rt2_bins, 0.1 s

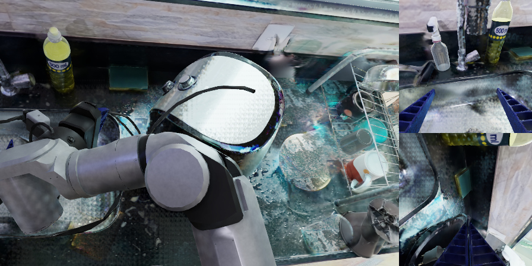R 484 -30 153, 73 -36 -58, 57 -13 81, 5. L 438 214 103, 95 -15 -28, -16 -99 1, 103. Camera 146 -19 866, 36 -28 -89, -11 -96 26

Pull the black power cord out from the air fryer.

0 133 126 126 123 121 138 255 128 128 128 128 128 128 0
